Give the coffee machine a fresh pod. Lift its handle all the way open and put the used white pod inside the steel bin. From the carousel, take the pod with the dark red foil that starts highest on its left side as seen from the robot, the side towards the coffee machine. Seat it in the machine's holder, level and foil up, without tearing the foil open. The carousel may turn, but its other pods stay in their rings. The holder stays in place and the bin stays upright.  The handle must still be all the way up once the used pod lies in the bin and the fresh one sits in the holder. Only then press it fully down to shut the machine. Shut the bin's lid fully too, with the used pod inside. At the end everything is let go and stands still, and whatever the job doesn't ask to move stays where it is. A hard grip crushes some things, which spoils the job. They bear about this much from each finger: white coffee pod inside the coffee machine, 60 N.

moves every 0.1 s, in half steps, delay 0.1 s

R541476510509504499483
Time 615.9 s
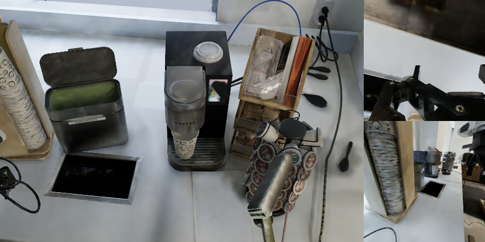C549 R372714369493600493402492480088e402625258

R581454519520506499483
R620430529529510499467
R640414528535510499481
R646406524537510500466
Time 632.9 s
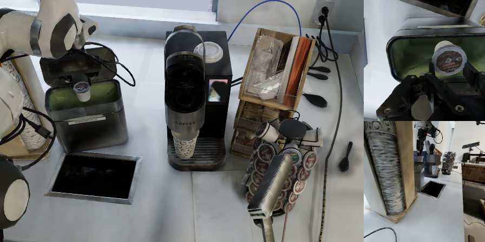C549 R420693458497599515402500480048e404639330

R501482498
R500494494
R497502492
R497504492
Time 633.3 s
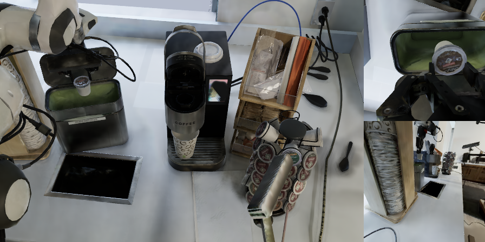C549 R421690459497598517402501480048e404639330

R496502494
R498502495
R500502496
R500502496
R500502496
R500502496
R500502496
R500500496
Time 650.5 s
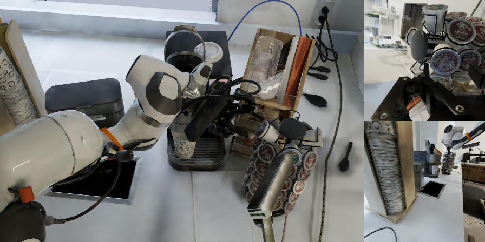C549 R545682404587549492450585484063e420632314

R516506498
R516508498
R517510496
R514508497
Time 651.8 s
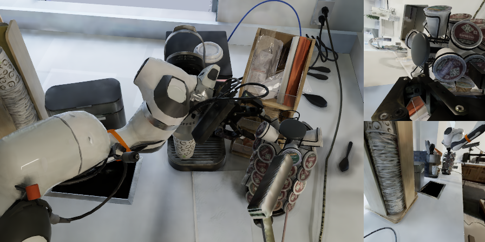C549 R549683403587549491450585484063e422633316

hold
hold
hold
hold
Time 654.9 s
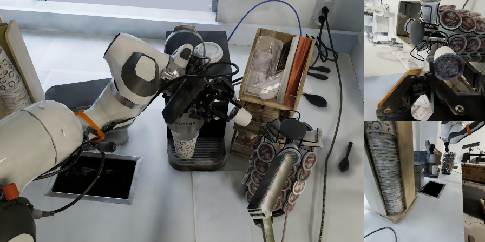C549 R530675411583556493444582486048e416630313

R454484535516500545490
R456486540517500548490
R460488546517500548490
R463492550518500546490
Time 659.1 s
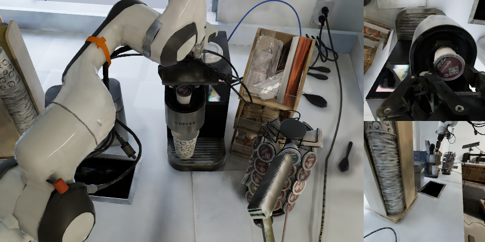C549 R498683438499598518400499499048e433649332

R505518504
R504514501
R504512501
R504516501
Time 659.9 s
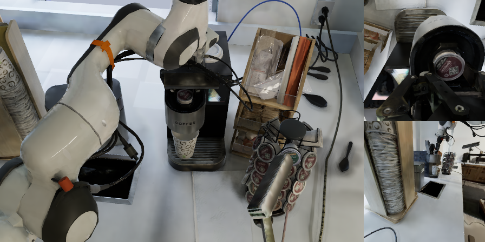C549 R499688439498599517400498500048e434651333

R499508497500500500514
R499504497500500500513
R499504497500500500513
R499504497500500500509
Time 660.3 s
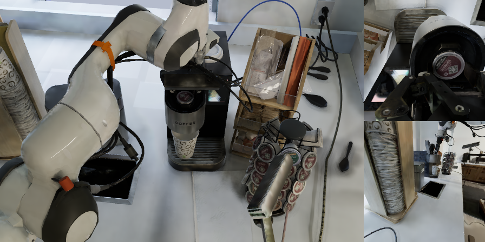C549 R499689439498599517400498500057e434651333

R499504497
R498502495
R498498495
R498496495
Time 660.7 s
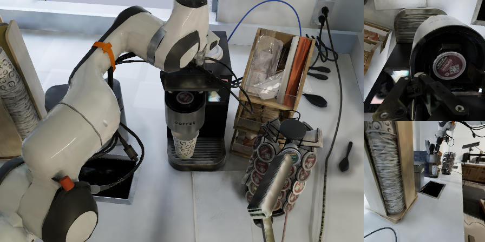C549 R499690439498599517400498500061e434650333

R497496497
hold
hold
hold
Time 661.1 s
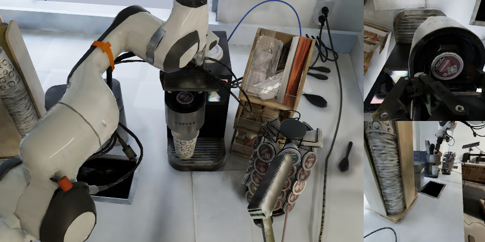C549 R498689439498599517400498500061e433649332

hold
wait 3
R500466494502500494500
R497432486504500491500
R483400483507502477481
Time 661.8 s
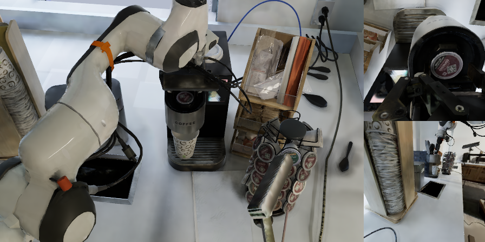C549 R498687439499598518400499500061e431647331

R471380480510506465481
R458388487513510458470
R445404491513510456486
R445430497513510456479
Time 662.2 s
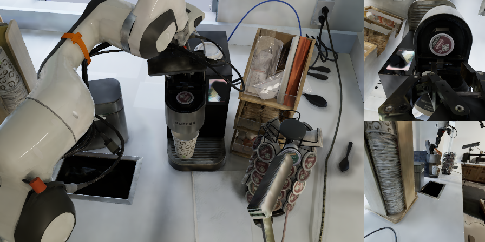C549 R495670440517595525401517502036e425640326

R451450504515510457490
R456462513516512455482
R460464520517512453491
R461466527519512454482
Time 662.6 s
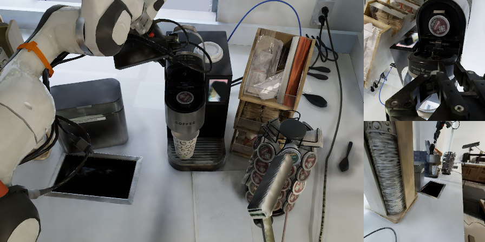C549 R485659444544584532410543510012e414631315

R465466533519510454490
R473470545519510454488
R482474555519510454500
R493482571520512454500
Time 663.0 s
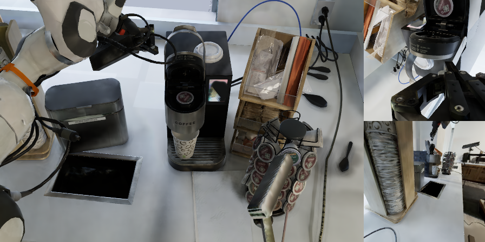C549 R479655451562569537422561517001e410629313

R503490585520512456500
R513496576516510465500
R520500585514510465500
R527490595516512459500
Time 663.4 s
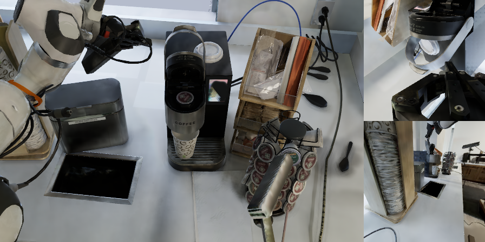C549 R475656460575553540436573524000e407631317

R526482581515510467500
R534486582514510471500
R544486578513508473500
R567488574513508479500
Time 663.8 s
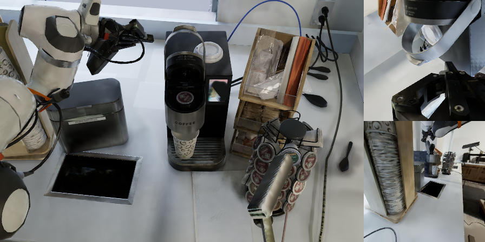C549 R477659470583539540448580530000e407637327

R586496571510506485500
R572490557509506488500
R573492549507504492500
R571492543505504493500
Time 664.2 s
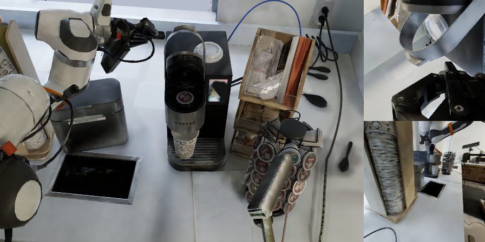C549 R485661476585535539452582532000e408642334

R556484522503504497500
R542478504500504500500
R526464472495502507500
R517454447490502513499
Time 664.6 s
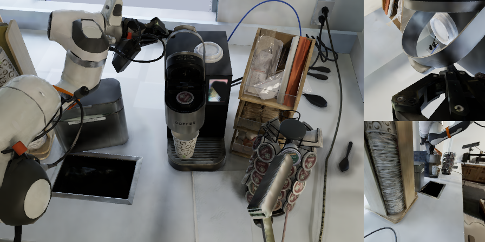C549 R491662477586534539453582533000e411645336

R513456445490502513499
R517462421487504516500
R523474399483506521499
R526482387480508524500
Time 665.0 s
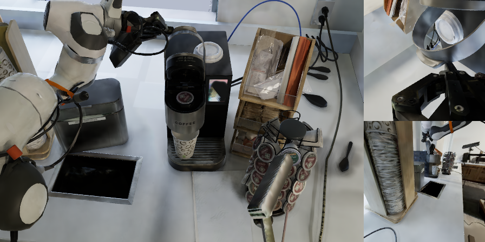C549 R490655472582541539447580529000e411640331

R529492374479508526500
R532502366476508527500
R533510373477508525500
R535524376476506527500
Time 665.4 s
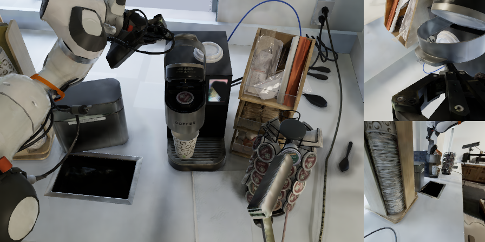C549 R492654458577553534438575523000e411634322

R533532380477506530500
R530536387477504530500
R525548394477504530500
R520556400479502530500
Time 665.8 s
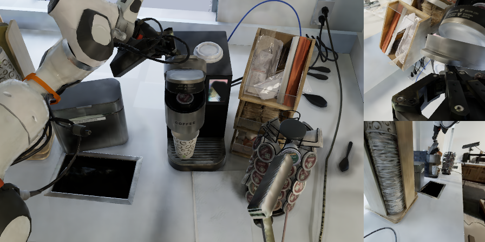C549 R496657445571564528430569518000e412630314

R517558410480502529499
R514562422483502527500
R512558432484502524500
R510552444487500521500
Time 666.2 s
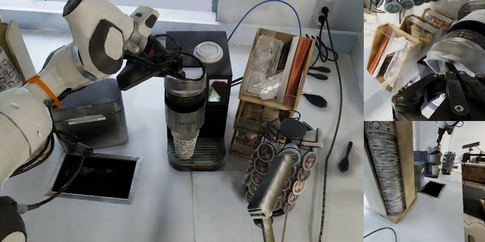C549 R498666434563575521422561513000e413628309

R507544455490500515500
R504536463493500512500
R503528471494500510500
R503520477496500509499
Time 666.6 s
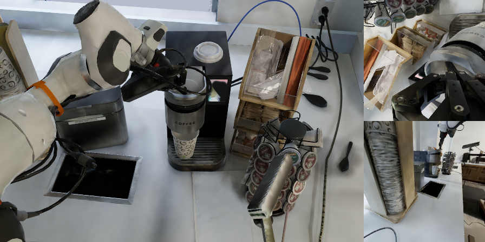C549 R499675428558580517418557510000e413627307

R505514483500500506500
R506510485
R507510488
R507510488
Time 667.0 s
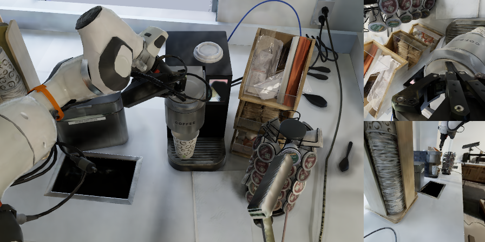C549 R498678426557581516418556509000e413627306

R509510488
R510504491
R510502491
R510502491
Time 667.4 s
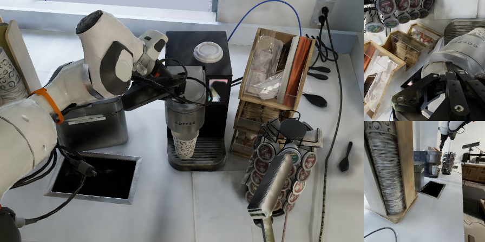C549 R498679426556581517417556509000e413627305

R510502491
R512500492
R511500494
R511500494
R508500497
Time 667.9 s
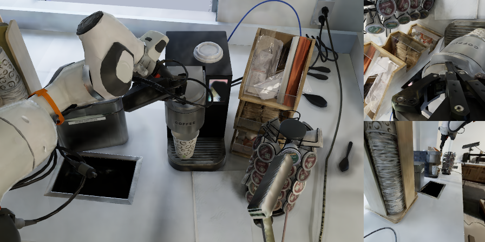C549 R499679425556581517417555509000e413626305

hold
hold
hold
hold
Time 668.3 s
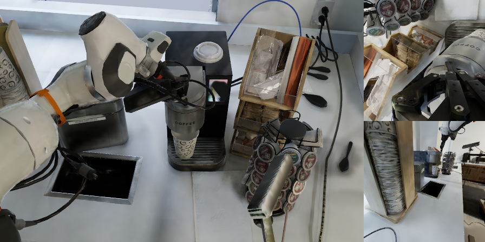C549 R499680424556581517417555510000e413626305

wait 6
R494476500
R488452497
R482440486498500499514
R476436475498500499514
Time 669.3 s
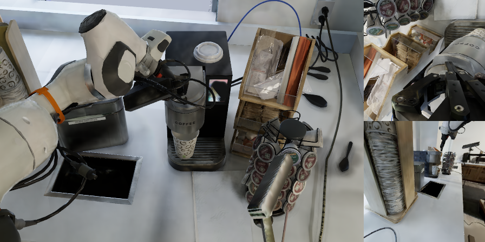C549 R499677424555582517417554510000e413626304

R460436449498500499540
R448436425498500499538
R444440415498498499540
R443448410499498497540
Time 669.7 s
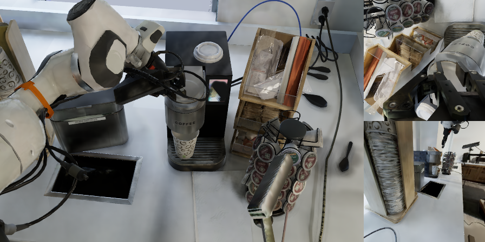C549 R493668418554583517416553510039e411624297

R455460419500498496540
R467472433499498493535
R482484454497500492523
R493492469497500492511
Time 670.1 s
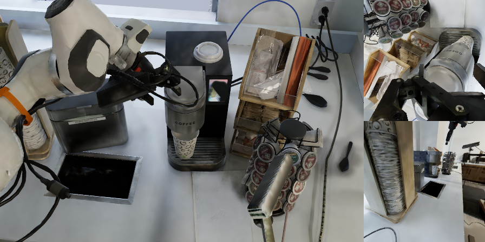C549 R487662409552584518415551510087e409622288

R499496480497500490500
R504496484497500490500
R503494486497502490500
R505492487497502490500
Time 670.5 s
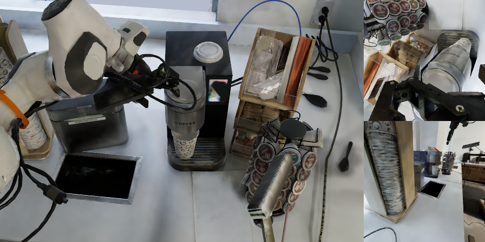C549 R486663409552584518415551510087e408622286

R503492488499502491500
R500494489500502494500
R499496493
R497498497
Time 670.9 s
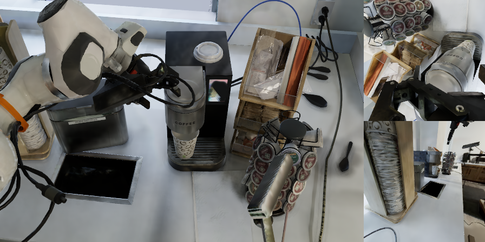C549 R487662407555582517417554508087e408622285

hold
hold
R503502503
R503502503
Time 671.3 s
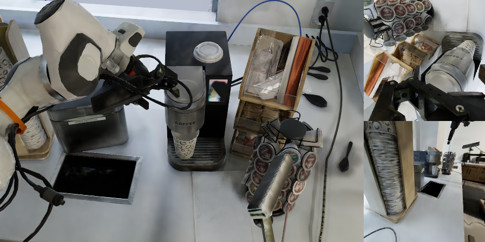C549 R486662407556581517417555510087e408622284

R503500503
R503500503
R503500503
R503500503
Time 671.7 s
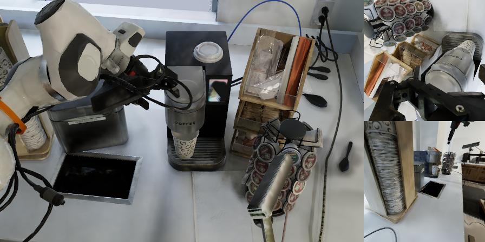C549 R486662407555581517417555510087e408622284

R503500503
R503500503
R503500503
R503500503
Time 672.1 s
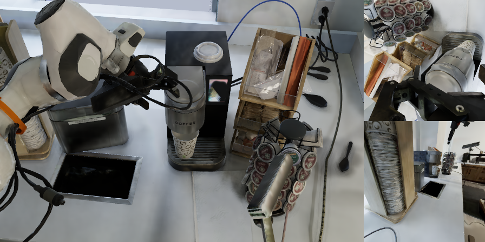C549 R486662407555581517417555510087e408622284

R503500503
R503500503
R503500503
R503500503
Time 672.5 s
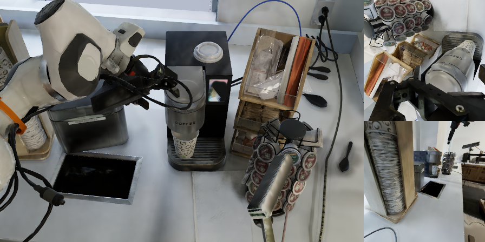C549 R486662407556581517417555510087e408622284

done
